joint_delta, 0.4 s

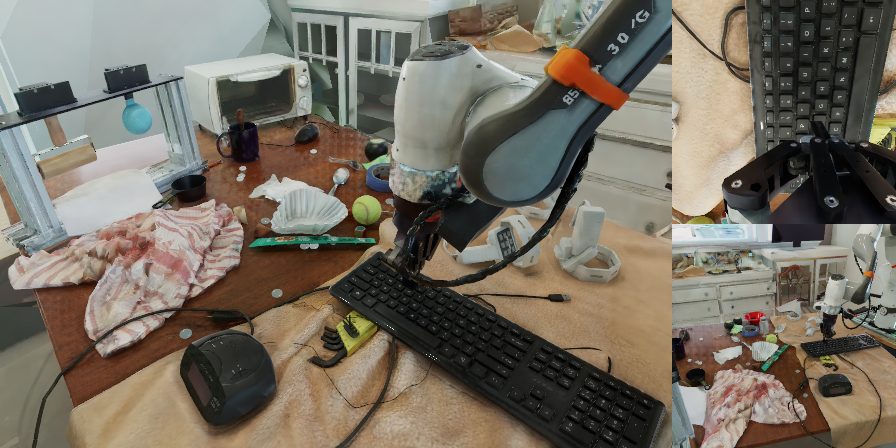R joints -9 20 11 -129 -17 151 28, 558 20 76, 7 -6 -100, 21 98 -4, 0. Camera 361 530 509, 46 -72 -52, -85 -53 -3

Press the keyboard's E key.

R488545497562508472470499
